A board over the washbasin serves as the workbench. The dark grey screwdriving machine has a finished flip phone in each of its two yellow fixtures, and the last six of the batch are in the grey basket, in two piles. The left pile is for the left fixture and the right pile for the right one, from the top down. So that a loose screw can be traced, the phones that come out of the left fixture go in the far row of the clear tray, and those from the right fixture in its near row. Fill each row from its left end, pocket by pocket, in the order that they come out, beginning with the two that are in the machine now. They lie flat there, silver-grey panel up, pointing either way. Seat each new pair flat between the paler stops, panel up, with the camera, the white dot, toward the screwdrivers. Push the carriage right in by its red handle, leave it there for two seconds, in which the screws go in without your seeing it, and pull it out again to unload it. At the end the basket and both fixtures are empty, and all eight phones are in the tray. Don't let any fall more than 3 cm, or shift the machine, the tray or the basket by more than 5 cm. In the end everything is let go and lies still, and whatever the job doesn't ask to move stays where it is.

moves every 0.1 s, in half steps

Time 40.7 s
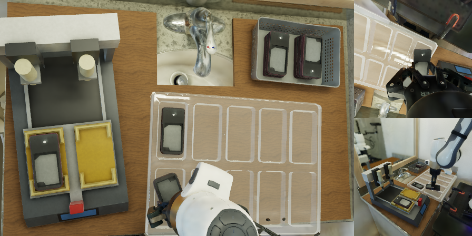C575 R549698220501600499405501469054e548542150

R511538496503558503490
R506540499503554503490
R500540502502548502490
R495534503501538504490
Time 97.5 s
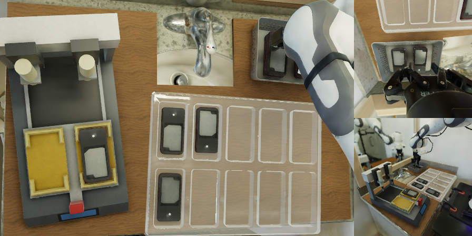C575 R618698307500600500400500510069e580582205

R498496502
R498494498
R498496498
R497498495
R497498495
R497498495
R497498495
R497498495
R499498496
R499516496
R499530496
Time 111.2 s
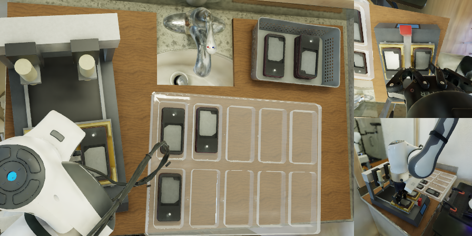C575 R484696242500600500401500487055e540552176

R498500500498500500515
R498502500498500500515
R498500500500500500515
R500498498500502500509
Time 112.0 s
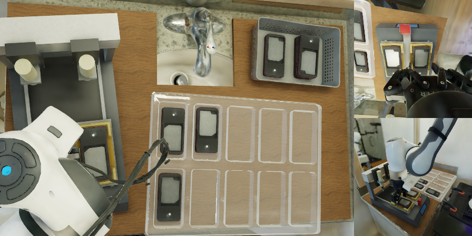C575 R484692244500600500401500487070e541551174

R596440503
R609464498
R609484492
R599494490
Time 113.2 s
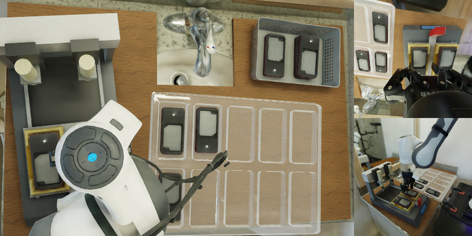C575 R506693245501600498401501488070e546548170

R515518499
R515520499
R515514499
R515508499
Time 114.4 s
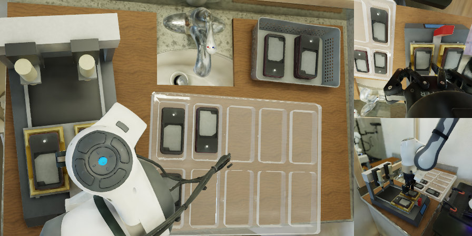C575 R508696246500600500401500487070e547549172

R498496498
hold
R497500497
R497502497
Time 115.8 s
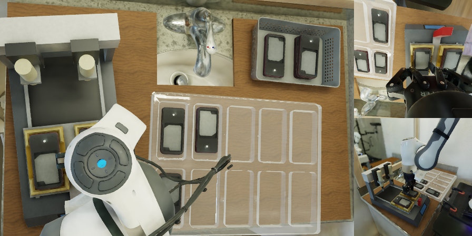C575 R508695245500600500401500487054e547548171

R529426488500504500460
R558410478502506502490
R584432466502506500490
R597458454502506500490
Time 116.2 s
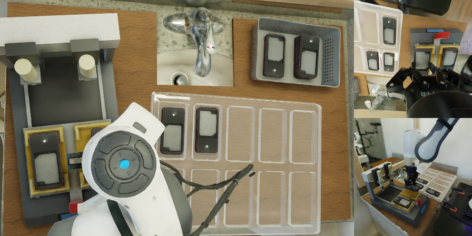C575 R513686245500600499401500489054e549545163

R596482448
R592500447500506502490
R591506453502506502490
R585508460503506503490
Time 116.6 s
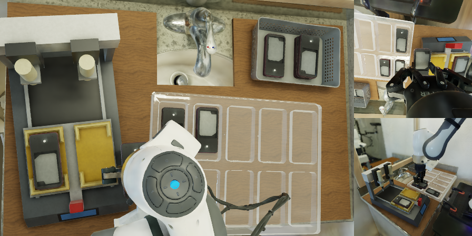C575 R529686237501600497400501492054e551542154

R586508464505506503490
R586508464505506503490
R584508466507506504490
R584508466507506504490
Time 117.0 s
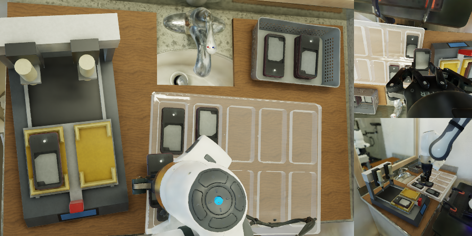C575 R542689231501600497400501495054e553542150

R586508466508506502490
R583508468508506502490
R583512468506506501490
R585516468506506501490
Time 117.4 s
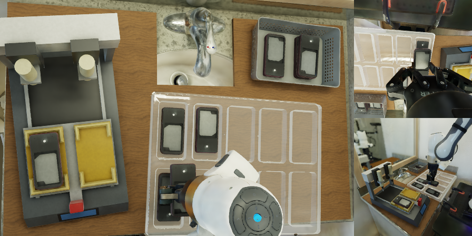C575 R555692225500600497400500499054e555541148

R582518472506506501490
R582530474506504499490
R575536476506504499490
R564540482506502499490
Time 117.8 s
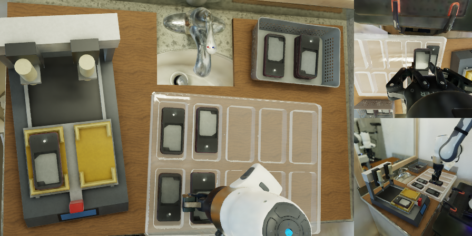C575 R565695221500600498400500502054e557541148

R546548488
R530548496
R520546501502500498490
R516542504
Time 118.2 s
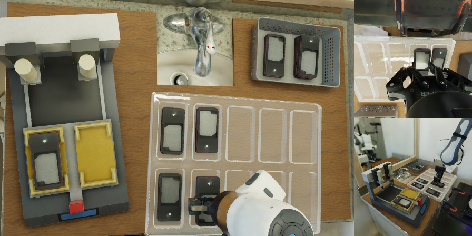C575 R570702218500600498400500503054e560543155

R515532507
R514526509
R511522513
R511520515
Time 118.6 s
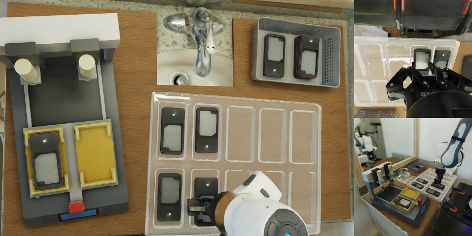C575 R570706217500600498400500502054e561544160

R511522515
R511522515
R511518515
R511512515
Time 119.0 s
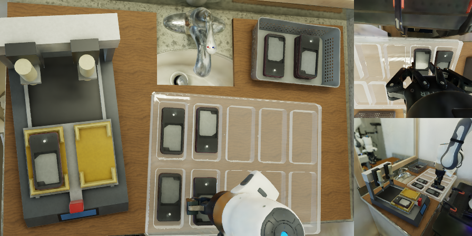C575 R570708217500600498400500502054e562545164

R511508515
R511504515
R509502514
R509502514
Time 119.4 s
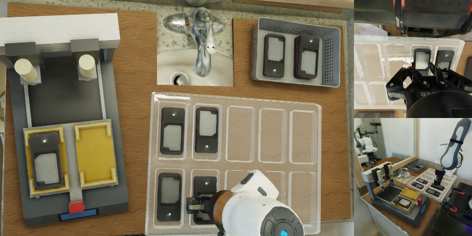C575 R571709218500600499400500502054e562545165

R508502512
R505502507
R499502504
hold
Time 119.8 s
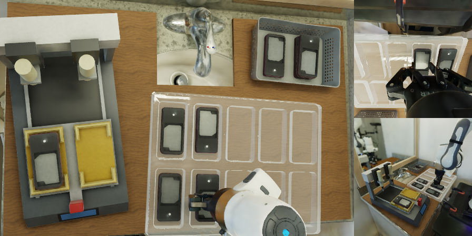C575 R572709219500600500400500503054e563546166

R496500501
R496498501
R496498501
hold
hold
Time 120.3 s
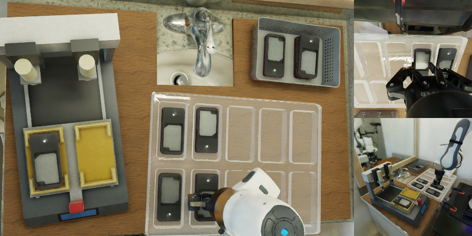C575 R572709219500600500400500503054e563546166

hold
hold
R500500498500502500515
R500500498500502500515
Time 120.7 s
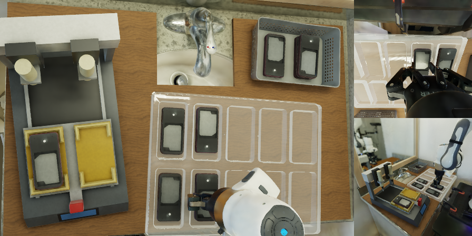C575 R572709219500600500400500503054e563546166

R500500498500502500515
R498498500500500500509
R500470500
R502440502
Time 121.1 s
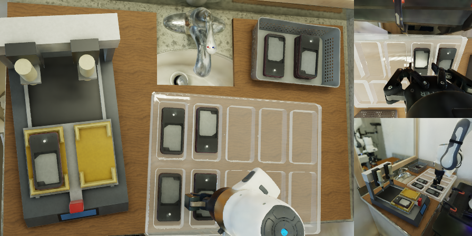C575 R572709220500600500400500503069e562545164

R516410518
R529388533500502500500
R544402551
R554426560
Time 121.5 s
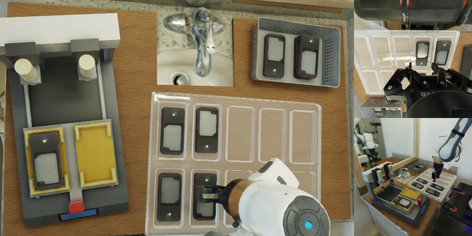C575 R576696226502600501400502505069e561542154

R553454555
R559482557
R562500561495500505500
R560510563495500505500
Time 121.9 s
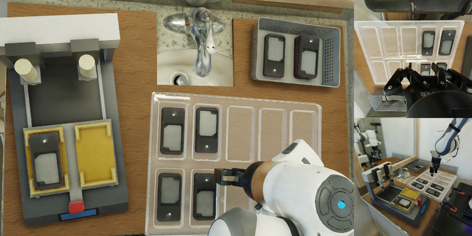C575 R582690234502600503400502506069e561542153

R563518568493500505500
R564522572493498505500
R560522569493498505500
R562522572495498505500
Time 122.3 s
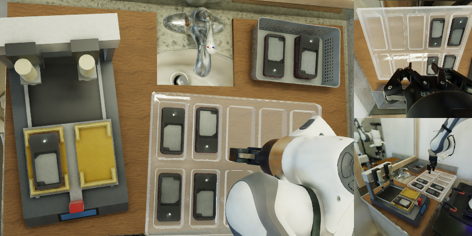C575 R592691246502600502400502507069e565545163

R561520573495498505500
R558520571495498505500
R559518573495498505500
R561520575495498505500
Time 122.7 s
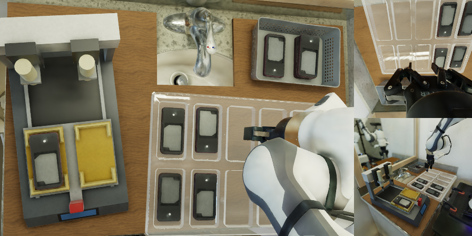C575 R600691256503600502400502508069e568549172

R558520571495498505500
R559522573497498505500
R561522575496498507500
R558522571496498507500
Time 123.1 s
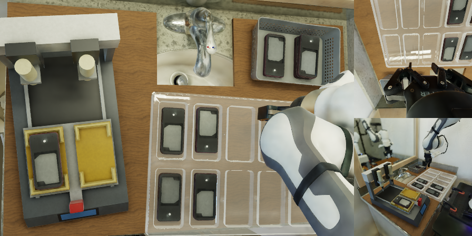C575 R608692265503600502400503508069e570553179

R559522575496498507500
R558522577496498507500
R555522574496498507500
R556524576496498507500
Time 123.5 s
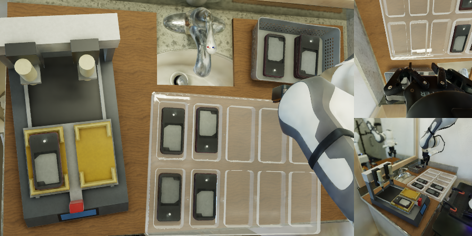C575 R616692276503600501400503509069e574559187

R558524579496498507500
R555524574496498507500
R556526576498498508500
R558526579498498508500
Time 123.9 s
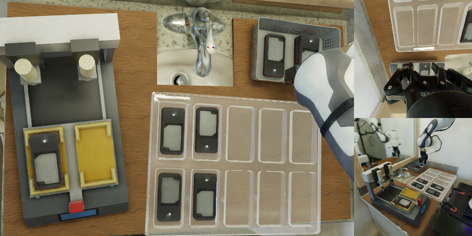C575 R626693288504600501401504510069e578567194

R555526574498498510500
R551526571498498510500
R545526566498498510500
R538526558498498510500
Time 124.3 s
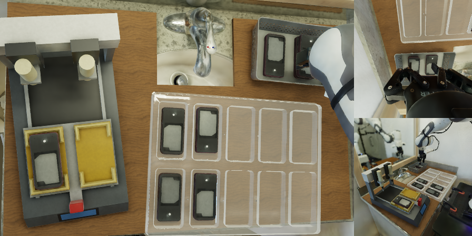C575 R633694297504600500401504511069e582576200

R532524548498498510500
R526522541500498510500
R521522534500496510500
R517520526500496510500
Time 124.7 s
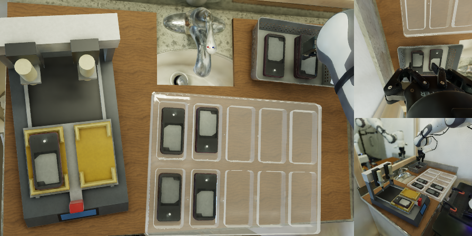C575 R637695303504600500401504511069e584582204

R514520522500496510500
R512518519500498510500
R511518517500498510500
R511518515500498510500
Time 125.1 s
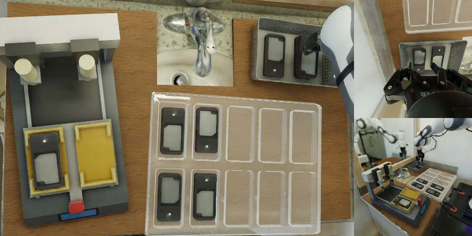C575 R639695305504600500401505511069e585586206

R508518510500498510500
R505518505500498510500
R502518502500498510500
R498518500500498510500
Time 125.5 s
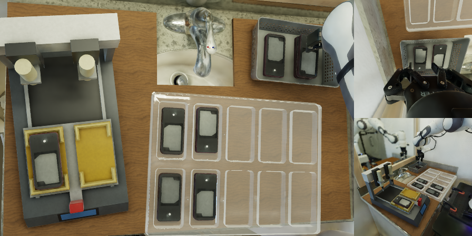C575 R640695307505600500401505511069e586588206

R498518498500498510500
R498516498500498510500
R500510498501498506500
R498504502
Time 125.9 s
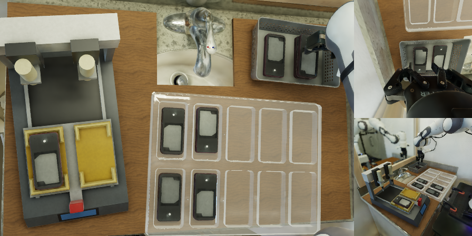C575 R640698306500600499401501510069e587590207

hold
R494498501
R496498501
R498498498
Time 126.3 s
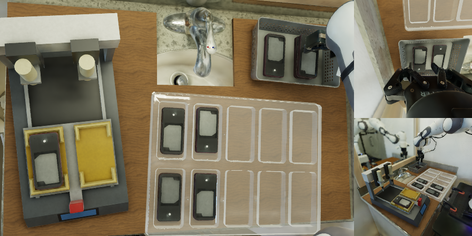C575 R640698307500600500400500510069e588590207

hold
R501498496
R501498496
R501498496
R501498496
R501516496
R501530496
R501536496
R500544498
R502542500502498498500
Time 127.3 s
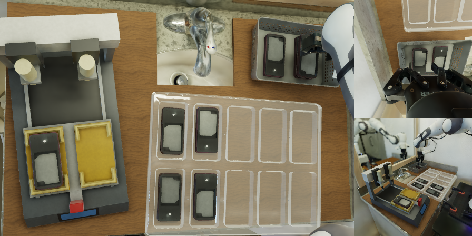C575 R639701306499600498400499510069e588591207

R503538505
R505532507
R505524507
R505522507
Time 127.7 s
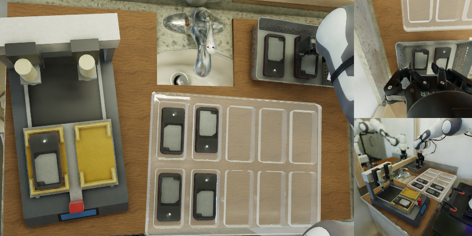C575 R639705305499600498400499509069e588593208

R505522507
R504524509
R504524509
R504520509
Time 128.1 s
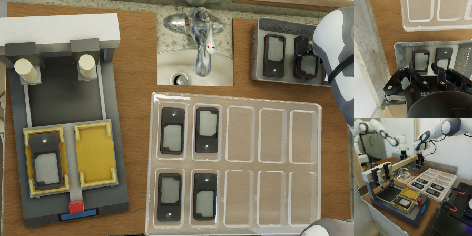C575 R639707305499600498400500509069e588594208

R504514509
R504510509
R504508509
R503508507
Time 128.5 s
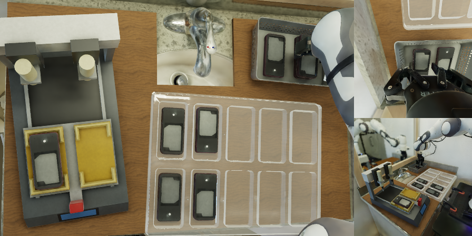C575 R640708306500600499400500509069e588595208

R501506504
R500504502
hold
hold
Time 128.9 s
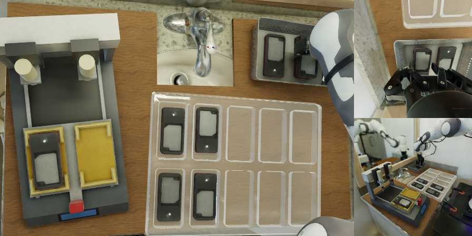C575 R640709306500600500400500509069e588595209

hold
R500500500500500502460
R500500500500500502460
R500500500500500500460
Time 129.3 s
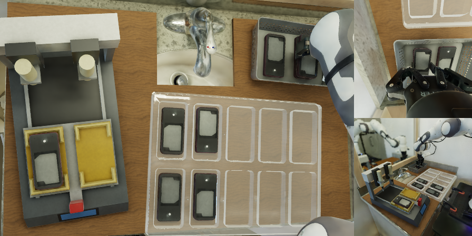C575 R640709306500600500400500509056e589595209

R500498500500500500460
R500472500498500500460
R500444500498500500460
R498402498498500500460
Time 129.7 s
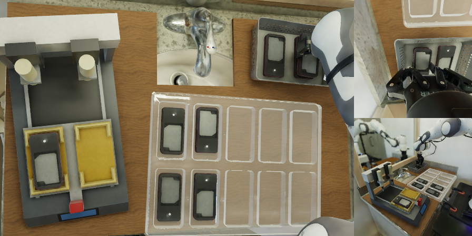C575 R640708307500600501400500509055e589595208

R494368492
R471354473496496501490
R451354456496496501490
R428392436496494501490
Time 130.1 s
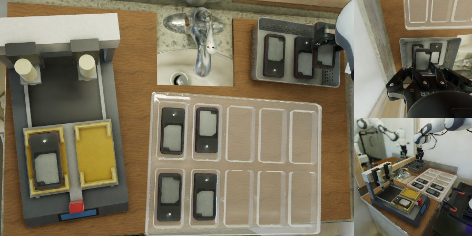C575 R639690308500600502400499508055e587586205

R414426419494494499490
R409456412492494498490
R410476410495496497490
R411484412495496495490
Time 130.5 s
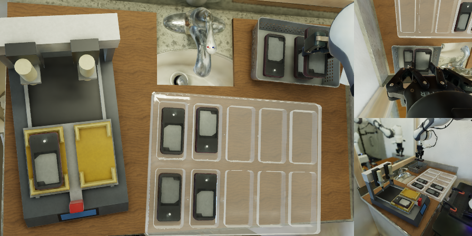C575 R625682300497600501400497504055e581572198

R417488413497498495490
R417486413497498493490
R419486414497500493490
R421484416498500491490
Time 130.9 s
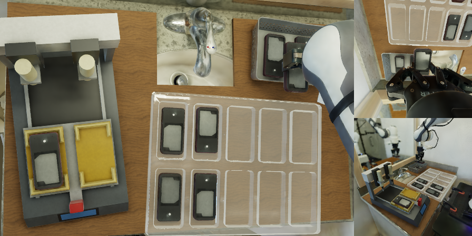C575 R615682293497600500400497502055e576564192

R421484416500500492490
R418482418500500492490
R422482419499500494490
R422482421499500494490
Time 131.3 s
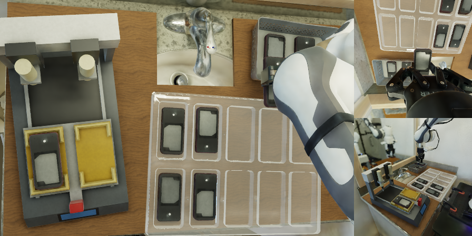C575 R601682283497600500400497499055e571557185

R424482421499500494490
R425484423502500492490
R423484425502500492490
R422484427502500492490
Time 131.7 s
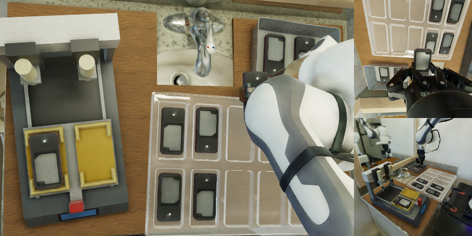C575 R589682274497600499400497497055e566552178

R424484429502500492490
R423484431502500492490
R421484433501500494490
R423484435501500494490
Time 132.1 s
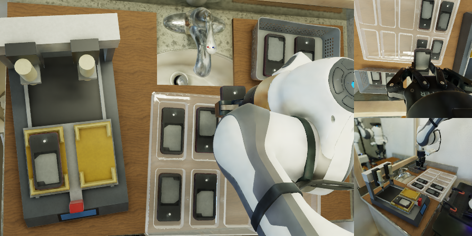C575 R578682267497600499400497496055e563548172

R422484439501500494490
R421484441503500495490
R422486445504500493490
R420486447504500493490
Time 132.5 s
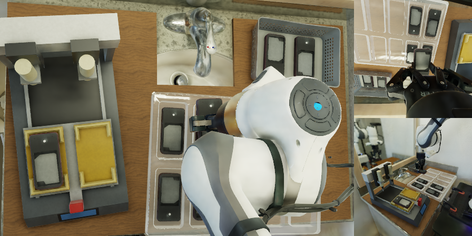C575 R563682259497600498400497493055e559546165

R417486450504500493490
R420486453503500495490
R419488459503500495490
R419488461503500495490
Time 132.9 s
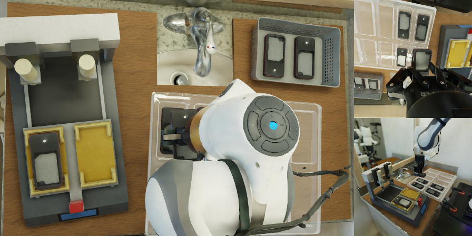C575 R550682253498600498400498491055e556544161

R418488465503500495490
R414490470505500495490
R414490474505502495490
R415492476505502497490
